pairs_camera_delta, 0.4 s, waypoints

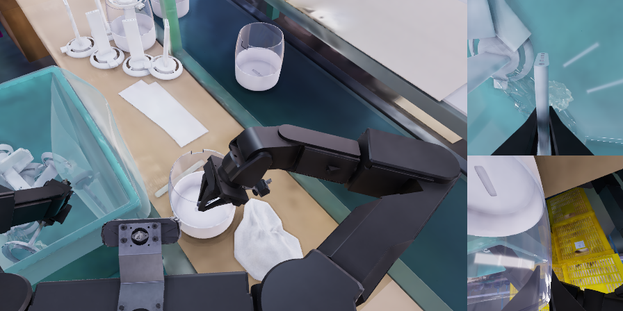R -62 101 689, -61 67 43, 28 69 -67, 8. L -585 207 1047, -54 61 58, 84 45 30, 10. Camera 778, 3 -60 -80

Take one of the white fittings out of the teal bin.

R: position x=-1 y=-8 z=-11 rotation rx=+1.5 ry=-0.8 rz=+0.0 grip=-8 | L: position x=-4 y=-16 z=-13 rotation rx=+1.2 ry=-0.3 rz=+0.4 grip=-10
